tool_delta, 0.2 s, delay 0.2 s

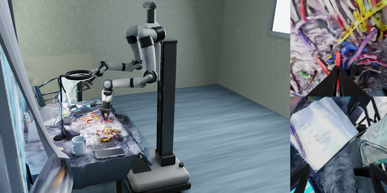R -503 685 2095, -73 67 -12, -34 -20 92, 89. L -276 810 1770, -12 99 2, 15 0 99, 3. Base. Camera 835, 0 34 94, 100 0 0

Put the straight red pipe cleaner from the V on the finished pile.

R500500500500500500500 L499499491500499500497 B500500500
